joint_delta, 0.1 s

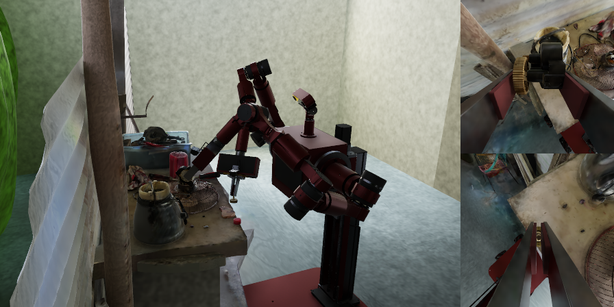R joints 58 110 -26 -90 -49 -33 -131, 416 93 120, 35 41 -84, 72 -69 -3, 5. L joints -29 67 -15 -81 -96 83 -27, 620 215 282, 52 -39 -76, -60 -80 0, 49. Torso joints 473. Base. Head -12 35. Camera 1013 1527 848, -35 -87 -34, -93 38 0

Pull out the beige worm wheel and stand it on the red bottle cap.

R522517506476513499524495 L500500500500500500500476 B500500500
